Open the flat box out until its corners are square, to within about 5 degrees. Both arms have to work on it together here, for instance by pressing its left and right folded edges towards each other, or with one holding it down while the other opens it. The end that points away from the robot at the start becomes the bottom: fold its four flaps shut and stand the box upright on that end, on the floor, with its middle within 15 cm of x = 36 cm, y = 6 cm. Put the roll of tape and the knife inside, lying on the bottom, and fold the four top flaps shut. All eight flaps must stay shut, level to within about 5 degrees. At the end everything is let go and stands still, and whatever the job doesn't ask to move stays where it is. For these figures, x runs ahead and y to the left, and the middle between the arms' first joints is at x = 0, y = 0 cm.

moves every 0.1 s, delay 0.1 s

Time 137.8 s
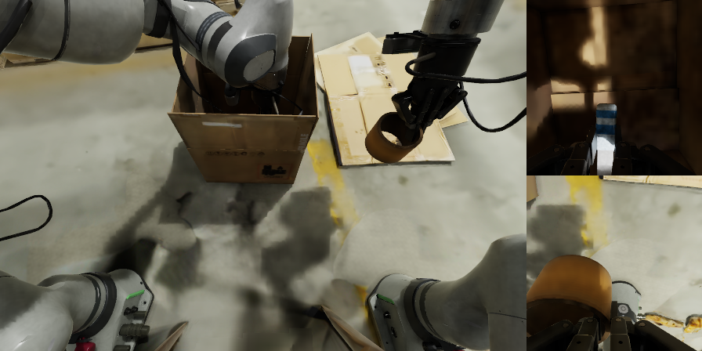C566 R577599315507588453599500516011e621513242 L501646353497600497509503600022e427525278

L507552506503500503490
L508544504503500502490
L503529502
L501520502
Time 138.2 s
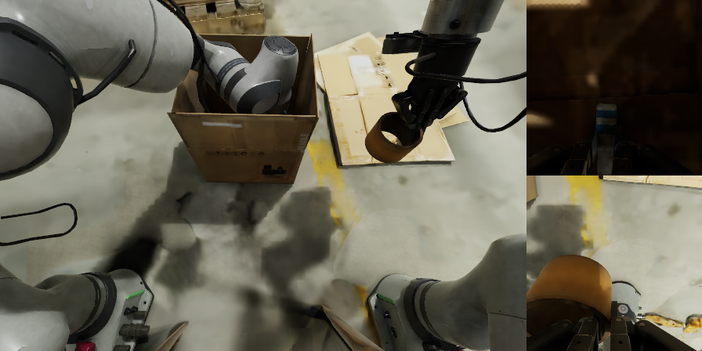C566 R577599315507588454599500516011e621513242 L503670354493600500509500600022e435536287

L500509502
L501503501e498503504
Le496500503
L500498500
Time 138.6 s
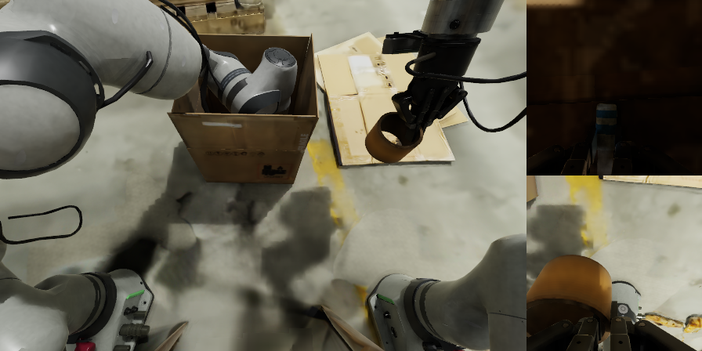C566 R577599315508588454599500516011e621513242 L503674355493600501509500600022e436538289

L499497500
L501497499
L501497499
L500497500
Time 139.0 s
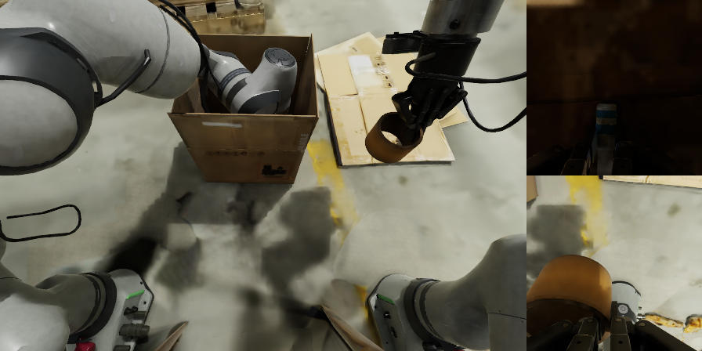C566 R577599315508588454599500516011e621513242 L503674355493600501509500600022e436538289

L499497500
hold
hold
hold
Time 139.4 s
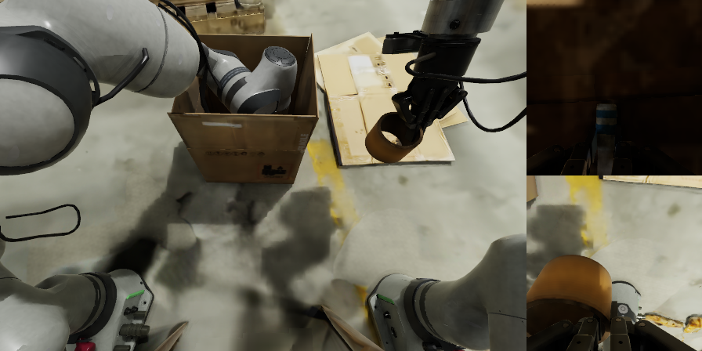C566 R577599315508588454599500516011e621513242 L503673355493600501509500600021e435538289

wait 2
L500500500500500500518
L500500500500500500518
L501500500500500500518
L501500500500500500512
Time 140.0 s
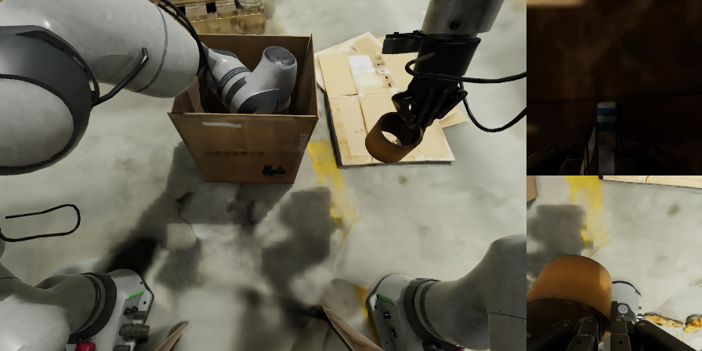C566 R577599315508588454599500516011e621513242 L503673355493600501509500600037e435538289

hold
hold
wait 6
L500485500
L500468500
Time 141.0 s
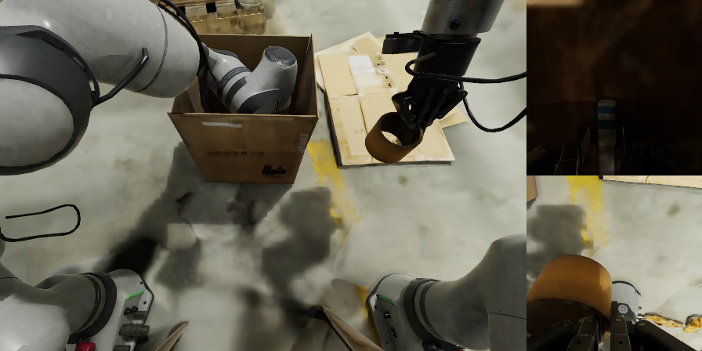C566 R577599315508588454599500516011e621513242 L503672355493600501509500600040e434536288

R489488506501506502490 L498446498
R478476512502511503490 L497437495499500500500
R464462519503517505490 L495437491497500498500
R457459522503521505490 L495439488497500497500
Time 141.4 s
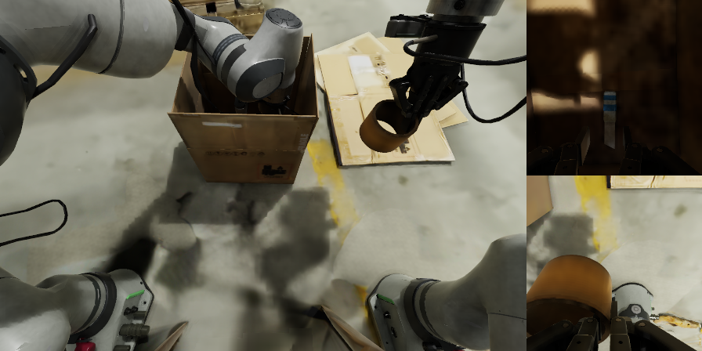C566 R569590319497590456600504500011e619513243 L503647354494600500509501600040e430527279

R450461525504523507490 L492440486497500497500
R448465525504523507490 L492440485498500497500
R443474520503520506490 L486440488499505495460
R439480517502517504490 L481442491501510493460
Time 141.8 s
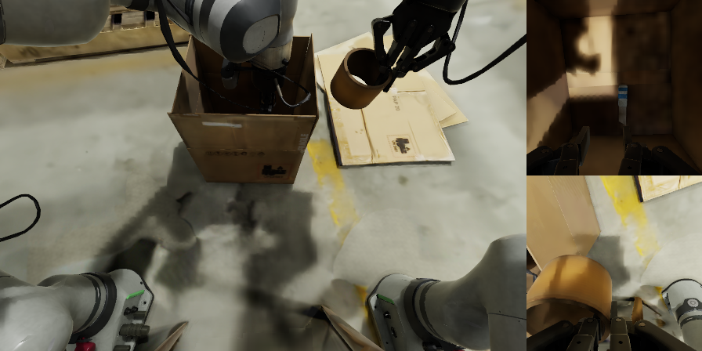C566 R550577328476591465595513471011e614512244 L501624349499600497510503599039e423519269

R439494511501511502490e468494505 L472451493502517491462
R443504506501507502490 L470459493503522490472
R448515503500505501490 L467468495504524490481
R450519503500504501490 L467471497504524490490
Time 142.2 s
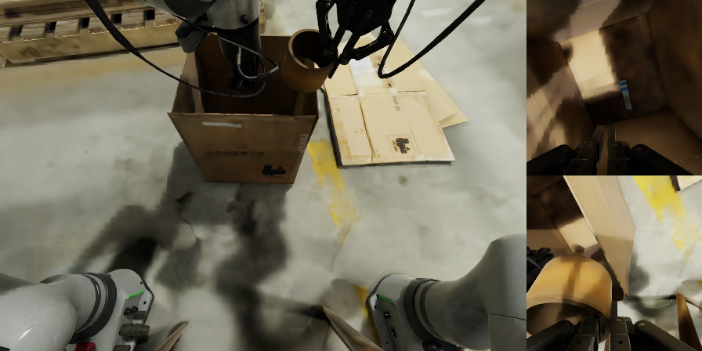C566 R523576332468591472588517456011e602510247 L489602347513599500541495591000e414511251

R452525502 L465474497504523490500
R452529503500502501490 L462475497505523490500
R454533503500502501490 L456477498506522489500
R457535503500502501490 L454478498507521489500
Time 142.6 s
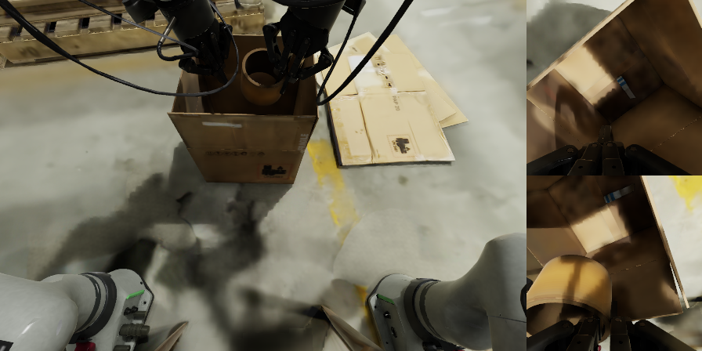C566 R503588333467590473586517453011e588511250 L473590347528596500568480571000e407509239

R458540502499502501490 L452485500508522490500
R459542502 L454489500509522490500
R464546503500501500490 L461502499510523491500
R468548503500502500490 L466511499511524492500
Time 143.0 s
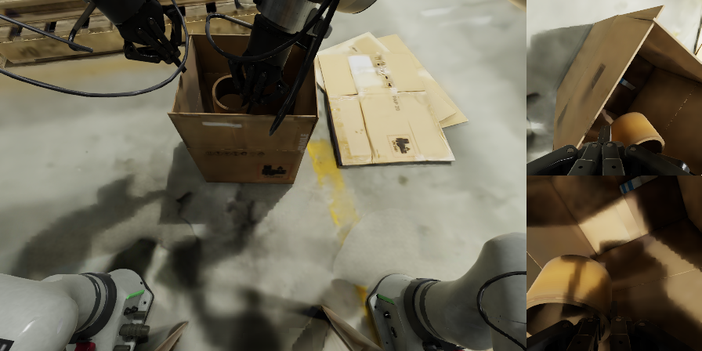C566 R488603333466590473585517451011e574514253 L456585347540591501581464545000e402509232

R477552502 L475527499511524494500
R485555502 L478536501511524494500
R494561502497500499490e474518518 L486537501509519496500
R498564501495500498490e473523523 L493531501507514497500
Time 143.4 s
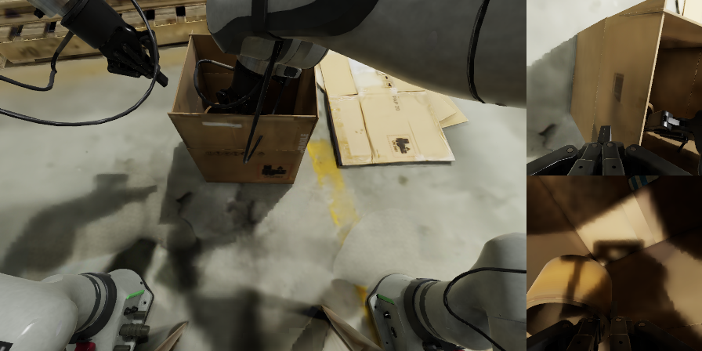C566 R480626333467590472585516450011e560520256 L445596347549587499587451508000e399509232

R504567503493500496490 L499514500504507499500
R505565502492500495490 L499505500
R505556500492499495490
R507548501493500496490
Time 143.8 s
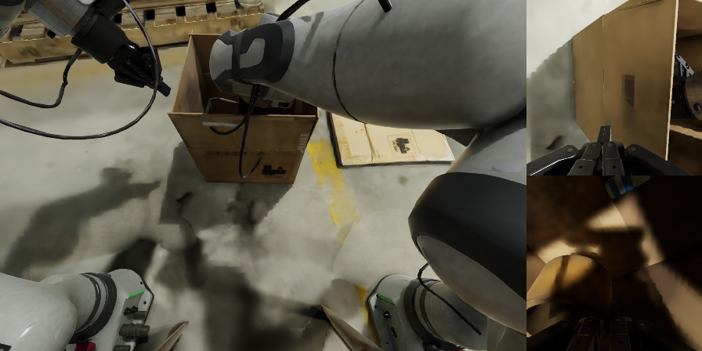C566 R483656332475589462586503449011e548532265 L444602348550586499586450497000e399509234

R504532501496500499490
R500524500
R498513501
R499509501
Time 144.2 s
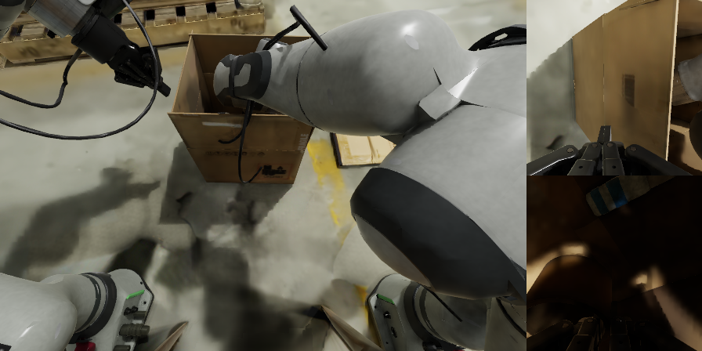C566 R484666332476588459586500449011e543539270 L444602347550586498586450497000e399509234

R499504501
R500503501e504500505
R500503501e504500505
R501502501
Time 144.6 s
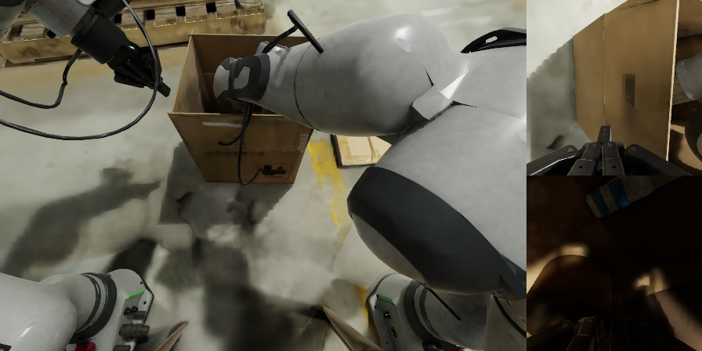C566 R484667333476588459586500449011e543539271 L444602347550587498586450497000e399509234

hold
hold
hold
hold
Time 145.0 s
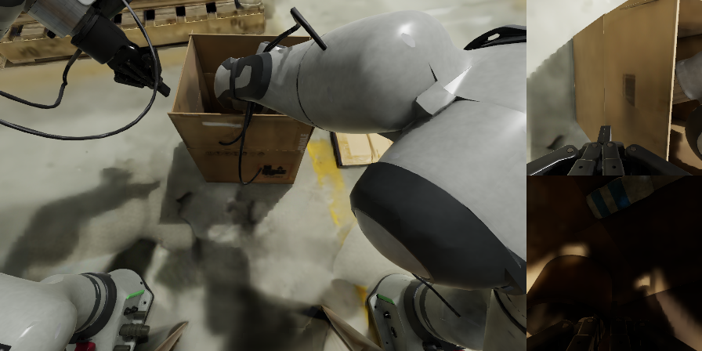C566 R484667333475588459586500449011e543539271 L444602347550587498586450497000e399509234

hold
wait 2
R500500500500500500516
R500500500500500500516
R500500500500500499516
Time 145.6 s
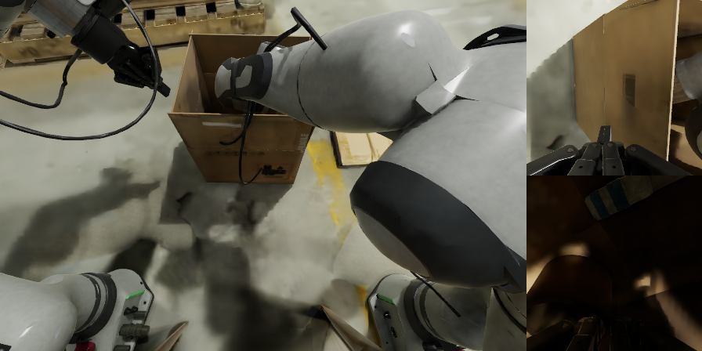C566 R484667333475588459586500449019e543539271 L444602347550587498586450497000e399509234

R500500500500500500507
hold
hold
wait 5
R500484500
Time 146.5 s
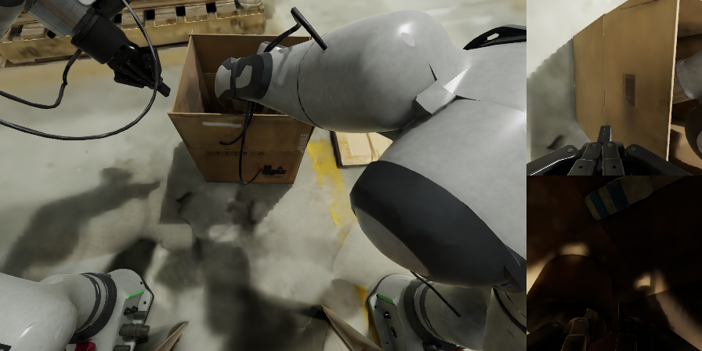C566 R484667333475588459586500449026e544538271 L444602347550587498586450497000e399509234

R500467500
R500445499501500500500
R499436499502500501500
R495435499506500504500
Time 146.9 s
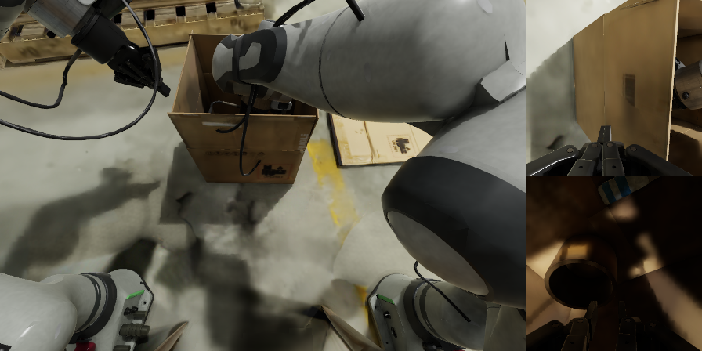C566 R483651333474588460586502448026e549532267 L444602347550587498586450497000e399509234

R493437499509500506500
R495439498510500506474
R498439499509500505474
R512441501507497503476
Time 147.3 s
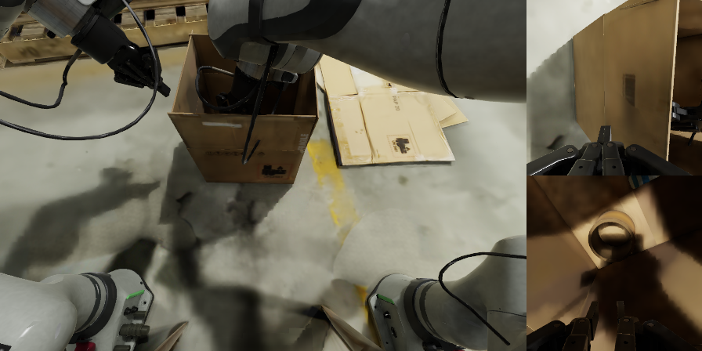C566 R479620334465589473585519450013e564519258 L444602347550587498586450497000e399509234

R525443500506494501487
R537447500505492501500
R541450500506490502500
R550461502508492504500
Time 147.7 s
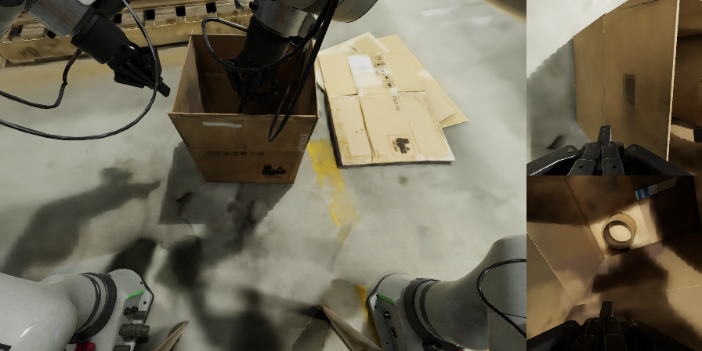C566 R490600334464590477589525461000e579513252 L444602347550587498586450498000e399509234

R555467505509494506500
R535484502505497504500
R510497499e506499494
R492507500
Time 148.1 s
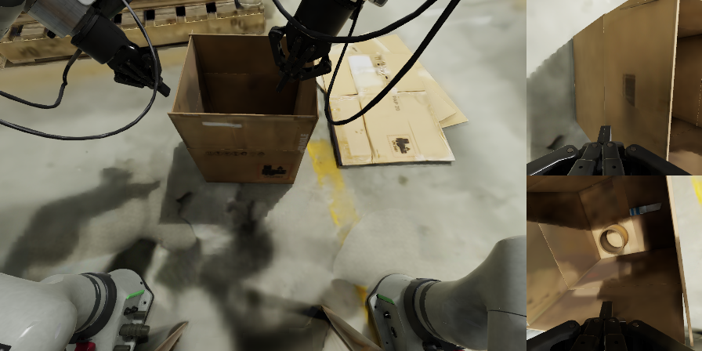C566 R507588336459589482589534470000e597510246 L444602347550587498587450498000e399509234

R496503502
R504496501
R503497499
R499502499
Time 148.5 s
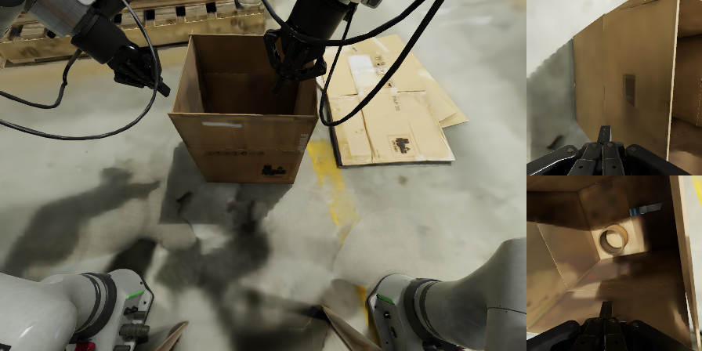C566 R506588336460590482589534470000e594510246 L444602347550587498587450498000e399509234

R498503501
hold
R501498500
hold
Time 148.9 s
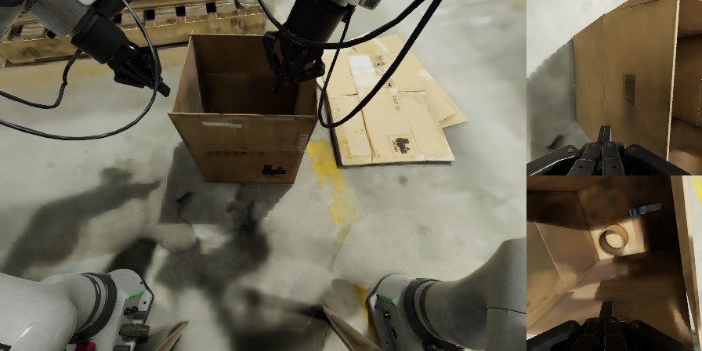C566 R505589336460590482589533470000e594510246 L444602347550587498587450498000e399509234

hold
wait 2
R525492506505499507500
R550484512509498513500
R568484513512497515500
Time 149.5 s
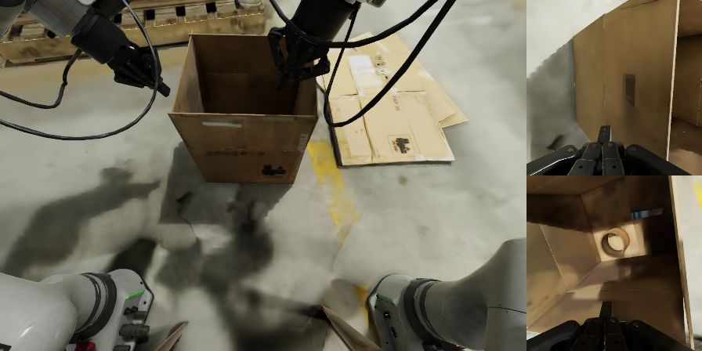C566 R511587338456588486588539473000e598510244 L444602347550587498587450498000e399509234

R563491513514495512500
R537526513514493503500
R523554510513492497500
R508554506509494494500
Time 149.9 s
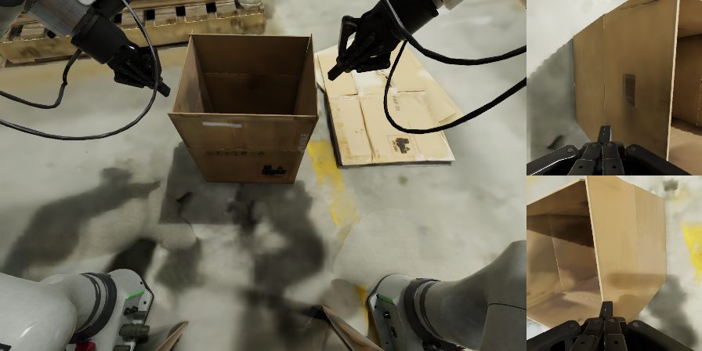C566 R535593343447585498585552492000e615511236 L444602347550587498587450498000e399509234

R503535505506496496500
R477511503502498499500 L523501499
R453505503 L546502499
R438509504 L561508499
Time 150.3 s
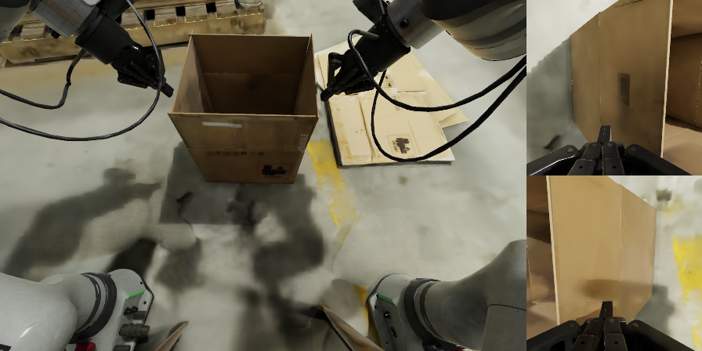C566 R530602344450587501587550497000e611511239 L450602347550587498587450497000e400509235

R444515505e455497519 L555515501
R455528505 L546528502
R458537504 L543538502
R470538504 L530540502
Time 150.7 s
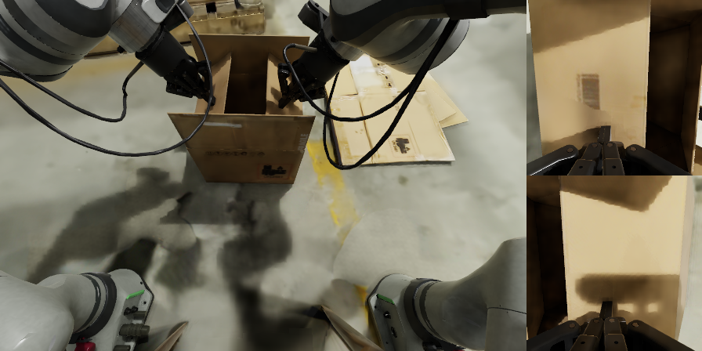C566 R508611344450587501587550497000e595510247 L472610346550587498587450497000e404509241

R479531503 L519532502
R491516502 L508518501
R496511502 L505512500
R497504502 L503505501
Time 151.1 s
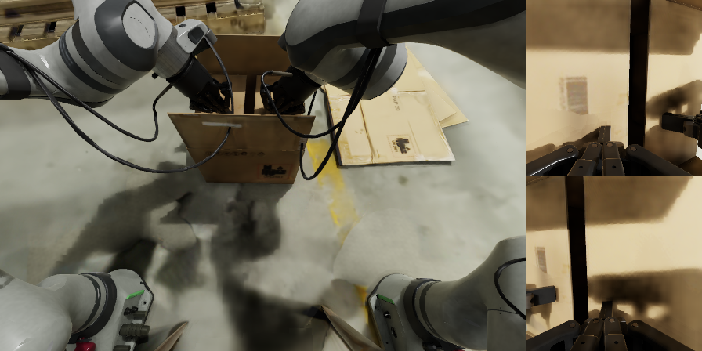C566 R501622345450587501587550497000e583511251 L479622346550587498587450498000e408510248

R498501502 L501502501
R499499502
hold
hold
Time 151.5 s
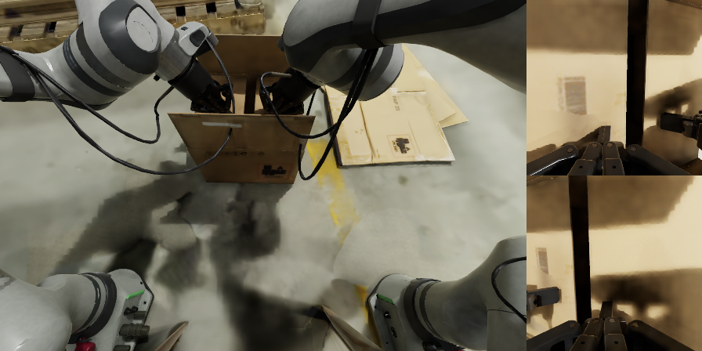C566 R501623345450587501587550497000e583512251 L479623346550587499587450498000e408510248

hold
R501485505 L501484500
R502470510 L500467500
R505451518 L498452495
R508445524 L495452491
R508446532 L495455487
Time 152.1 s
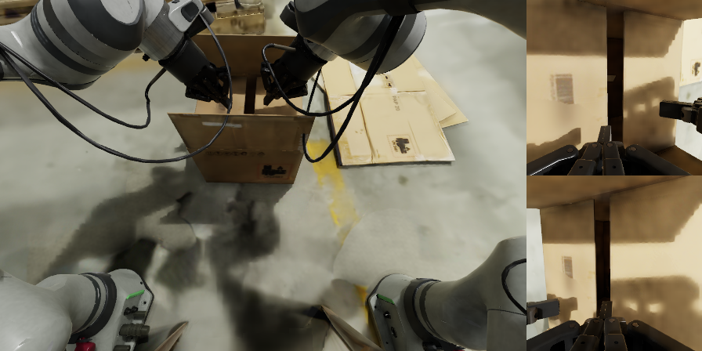C566 R502605353449586502586551497000e585511251 L479606345551586499586449497000e405509241

R507450535 L495454485
R506457543 L493457477
R506461547 L491461472
R504480553 L491472463
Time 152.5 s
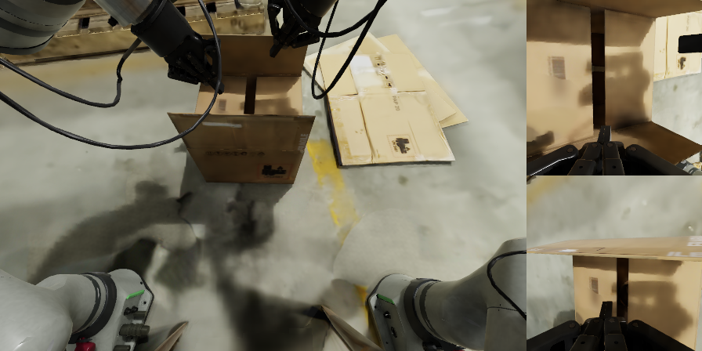C566 R505585370450586502586550497000e579515258 L477587336551586499586449497000e399510227

R503499557 L491480458
R501532542 L493498453
R498549523 L495510452
R497541483 L498530471
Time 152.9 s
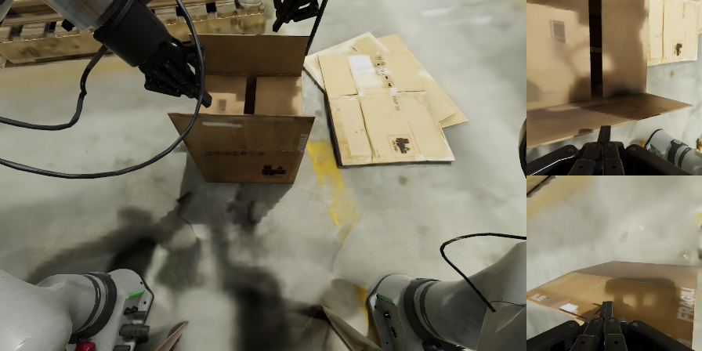C566 R506596387451587500587549497000e570520267 L474584318550587498587450497000e393512214

R498525457e524478472 L500541492
R499524443e532473464 L501540518e515490524
R503537449 L503529532e520487536
R503547467 L502515544
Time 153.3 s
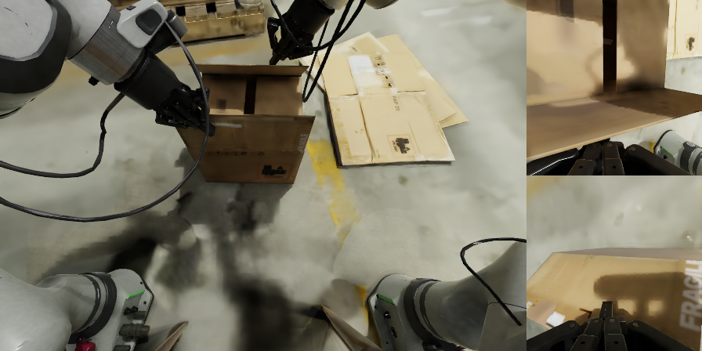C566 R506609368450587500587550497000e574516261 L474599321550586499586450498000e394512217

R498542476 L502512547
R498523488 L502520542
R501512496 L502530536
R500503501 L502539528
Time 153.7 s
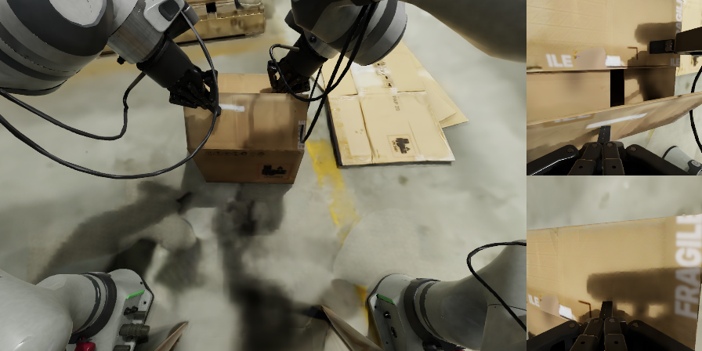C566 R505621361450587501587550497000e575515259 L475609338550587498587450498000e402509235

R500504501 L501540525
R500503500 L501527514
L502513506
R506486500501500500540 L502501500
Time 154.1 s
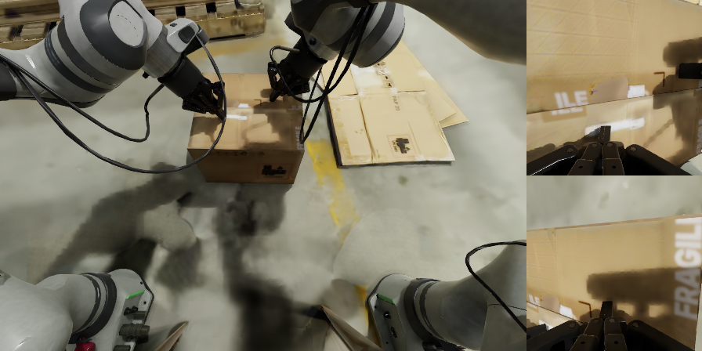C566 R505622361450587501587550497000e576515258 L475621345550587498587450498000e407509246

R513473500501500500540 L500501499
R528459497500500500540 L499502499
R538458494499499499540
R545463490499500499540 L494487500500500500540
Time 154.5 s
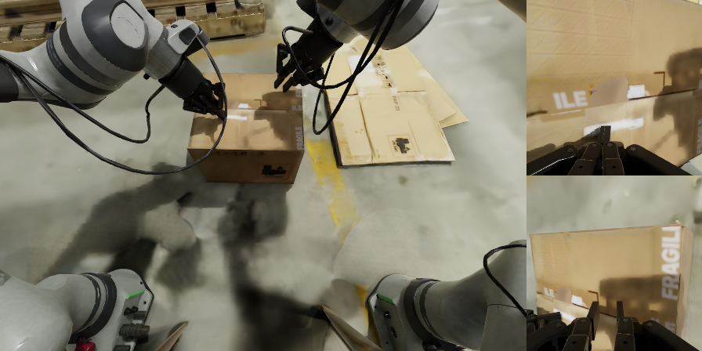C566 R513609362450586502586550498027e584512254 L475621345550587498587450498000e406509246

R546467486499500499540 L487474501500500500540
R550475481500500500540 L473460499499500500540
R552478479500500500537 L463458498499500501540
R541487482499500499527 L456462497499500501540
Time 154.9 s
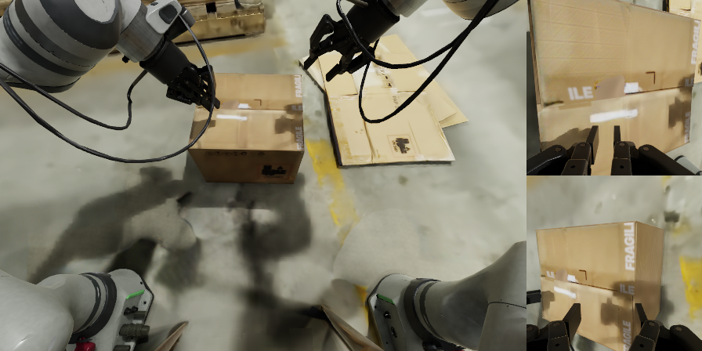C566 R535595355449586502586551498071e601510244 L465607346550586499586450498028e402509239

R528493487499500499517e514500483 L454466497500500501540
R510500495500500499507 L450474496500500500540
R503502498 L448477495499500500540
L459486495499501500533
